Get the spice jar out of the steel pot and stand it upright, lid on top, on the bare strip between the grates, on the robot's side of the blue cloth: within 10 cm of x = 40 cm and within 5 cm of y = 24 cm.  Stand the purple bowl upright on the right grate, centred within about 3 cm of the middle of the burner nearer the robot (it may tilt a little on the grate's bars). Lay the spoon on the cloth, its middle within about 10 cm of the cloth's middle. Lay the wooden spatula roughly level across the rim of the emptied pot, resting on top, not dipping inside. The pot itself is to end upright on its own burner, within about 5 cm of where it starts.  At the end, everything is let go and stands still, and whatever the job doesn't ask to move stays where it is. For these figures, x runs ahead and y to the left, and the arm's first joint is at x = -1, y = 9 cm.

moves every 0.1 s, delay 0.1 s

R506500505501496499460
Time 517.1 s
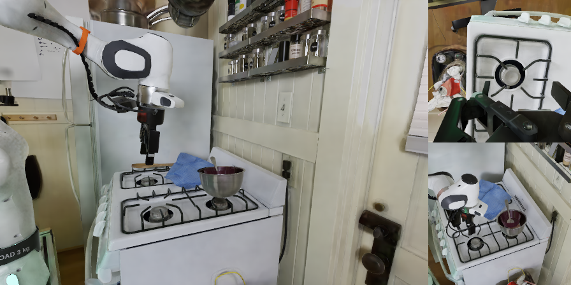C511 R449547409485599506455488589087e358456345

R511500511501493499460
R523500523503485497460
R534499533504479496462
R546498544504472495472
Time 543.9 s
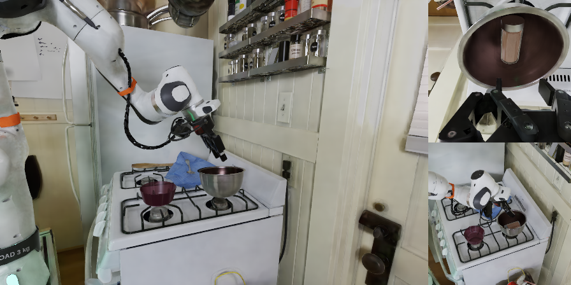C511 R510551444549586513464506593057e392451371

R503502499
hold
hold
R498499498
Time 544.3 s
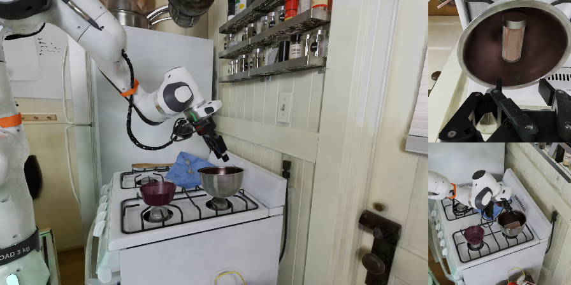C511 R511552444548587512465507593057e393452372

R498499499
R498499499
R498499499
R498499499
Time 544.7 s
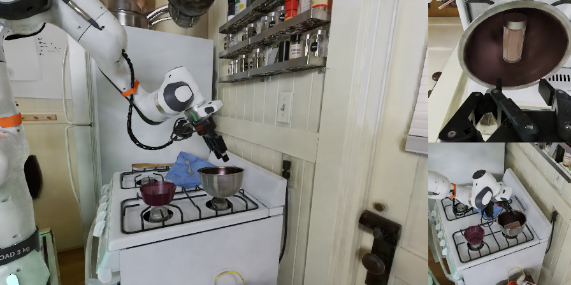C511 R511552444548587512465507593057e394452373

R498499499
R498499499
R499508499500499500500
R501518498500498500500
R504536497500497500500
R507552497501496500500
R510559499502497500500
R511559501503498500500
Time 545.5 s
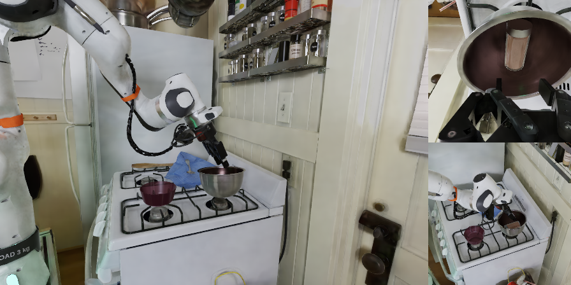C511 R512564442548587510463509592057e399453375

R511550502503499500500
R510540504503499499500
R510531505503499499500
R510525506503499499500
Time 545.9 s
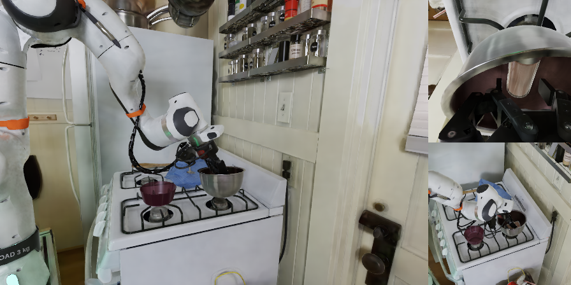C511 R513575441547588510463509592057e406456379

R508517507503498499500
R507510507503498499500
R505505507503498499500
R504502507503499499500
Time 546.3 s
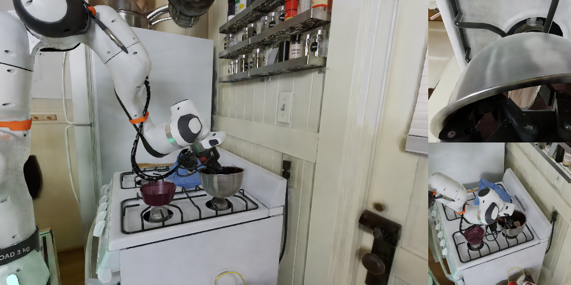C511 R514579441547588511462509592057e409457381

R503502507503499499500
R503502506503499499500
R502503505
R502503503
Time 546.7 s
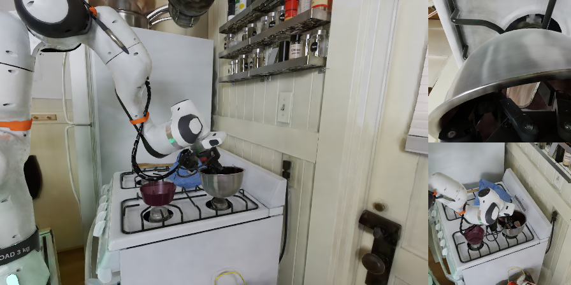C511 R515579442547587513462507592057e410458381

R501502502
hold
hold
hold
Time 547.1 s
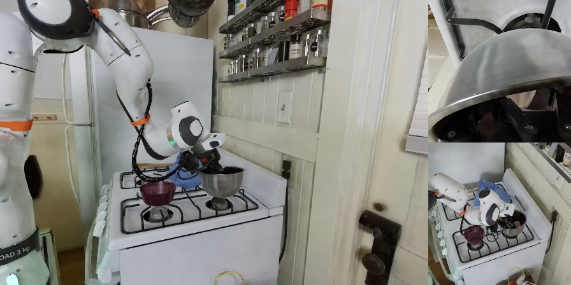C511 R515579443547587513462507592057e411458382

hold
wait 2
R500500499500500500460
R500500499500500500460
R500500499500500500460
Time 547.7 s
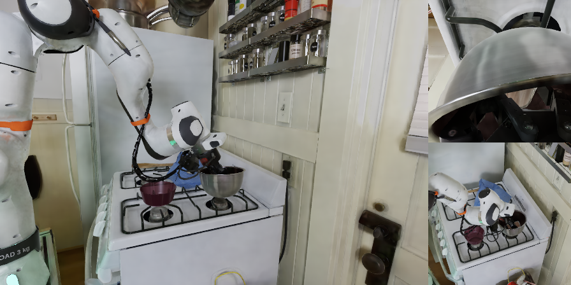C511 R515579443547587513462507592044e411458382

R499500499500500500460
R499500499500500500460
R499500499500500500460
R499500499500500500460
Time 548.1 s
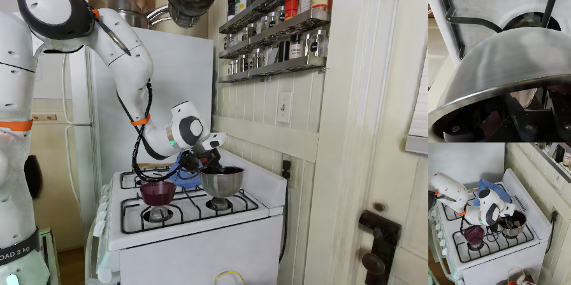C511 R515579443548587513462507592042e410458381

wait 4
R499490500
R498480500
R496458501
R494439502
R488428501497499501490
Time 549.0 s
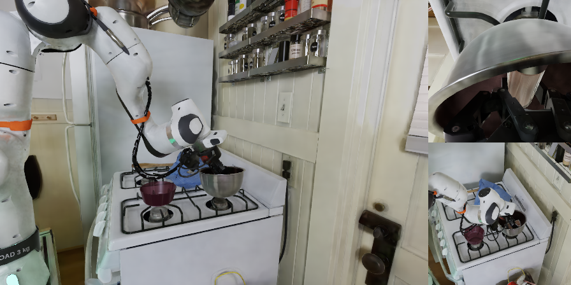C511 R516573444548586515463505593042e407456380

R483425499496498503490
R470437500494497509490
R460449501492497515490
R445466505488496523490
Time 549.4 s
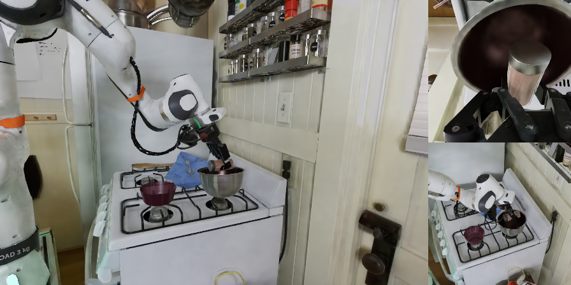C511 R510553444542590510463507593042e396452374

R434477510486495528490
R427483514485494532490
R425486516485494534490
R426490516486494536490
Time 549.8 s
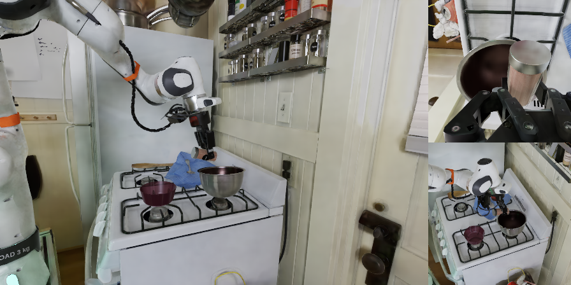C511 R489549444514599494459511591042e392452374

R427493517486494537490
R429498519486494537490
R430502521486494538490
R431506522486494539490
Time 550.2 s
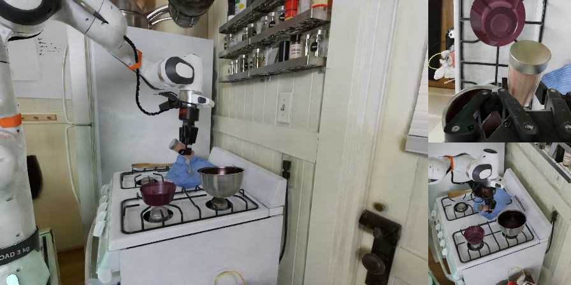C511 R470548445486597480455512588042e395453379

R431509523487494539490
R432511522487494539490
R431512522487495539490
R431513521487495539490
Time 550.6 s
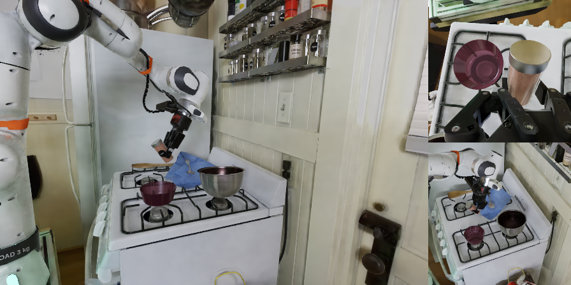C511 R450553448456582464449510585042e405458389

R431514521487496539490
R437520520488496537490
R442525519489497534490
R457532517492498527490
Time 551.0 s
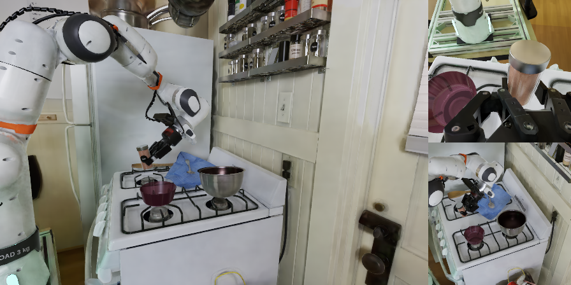C511 R432561450435558451444506582042e414467400

R469536515495499520490
R482536513498500514490
R489535512501501510490
R493528513503501507490
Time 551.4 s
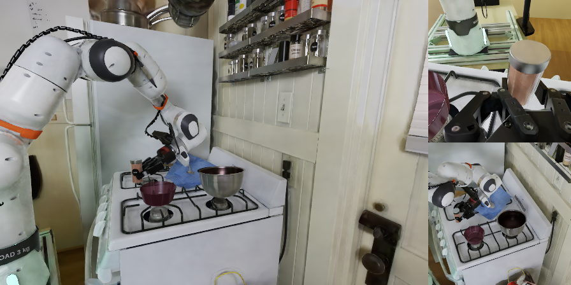C511 R426576450429546446442506581042e420475408

R494521513504501506490
R495514513504500505490
R495511512505500505490
R495505512505500505490
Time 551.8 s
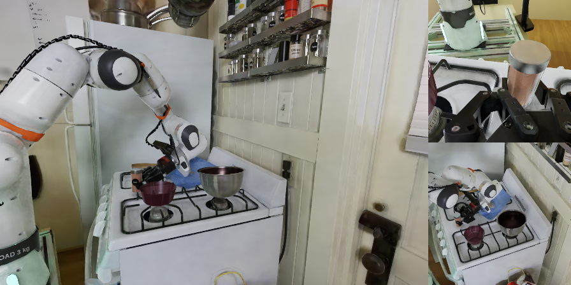C511 R425583451428544447443506582042e423479410

R495501511505500505490
R495501511505500504490
R495501511504500504490
R495501511504500504490
R495501511504500504490
